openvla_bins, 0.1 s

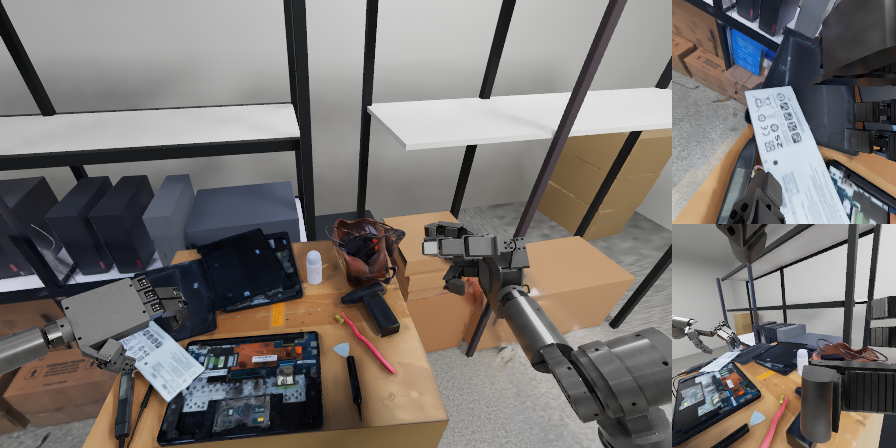R 177 50 588, -96 -18 23, -22 -10 -97, 124, tips -61 -28 152, -102 -168 146, -78 -190 142, -6 -90 64. L -384 229 650, -18 76 63, 35 -55 76, 85, tips -58 67 139, -76 159 130, -57 190 129, -11 105 33. Base. Camera 646, 0 -81 -58

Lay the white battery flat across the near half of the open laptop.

128 128 128 128 128 128 255 128 128 128 128 128 128 128 128 128 128 128 128 128 129 128 127 128 127 181 128 128 128 128 128 128 128 128 128 128 128 128 128 128 128
